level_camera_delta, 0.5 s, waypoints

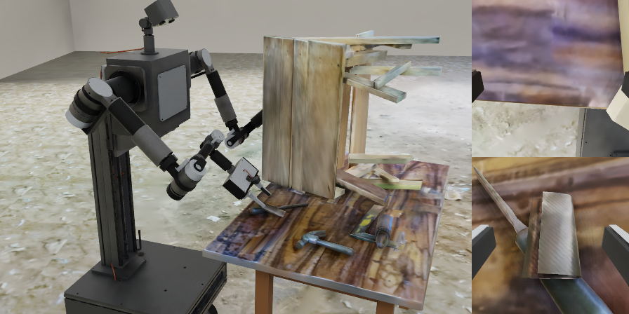R 109 801 1736, 75 66 -10, -35 25 -90, 61. L 275 762 2133, 3 100 -2, -34 -1 -94, 82. Camera 866, 0 34 94, 100 0 0

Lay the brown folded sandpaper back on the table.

R511534503497500501499 L500500500
